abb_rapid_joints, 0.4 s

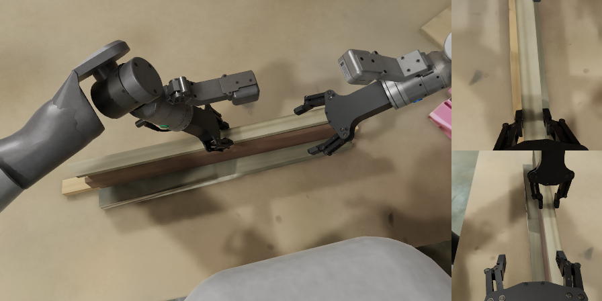R joints 52 74 -53 -108 46 20 67, 349 -138 214, -2 80 -60, 100 3 1, 72. L joints -93 40 94 -102 -59 47 -40, 395 0 154, 2 -54 -84, -100 -3 0, 29. Camera 119 55 777, 36 -7 -93, -20 -98 0
T_ROB_R: MoveAbsJ [52.2,73.7,-52.5,-108.2,45.8,20.3,67.1], vmax, fine, tool0;
T_ROB_R: g_MoveTo 71.6;
T_ROB_L: MoveAbsJ [-92.6,39.9,94.3,-102.1,-58.9,47.3,-40.2], vmax, fine, tool0;
T_ROB_L: g_MoveTo 29.0;

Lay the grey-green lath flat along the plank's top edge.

T_ROB_R: g_MoveTo 71.8;
T_ROB_L: MoveAbsJ [-91.7,40.4,94.3,-103.4,-59.0,47.4,-39.0], vmax, fine, tool0;
T_ROB_L: g_MoveTo 0.0;
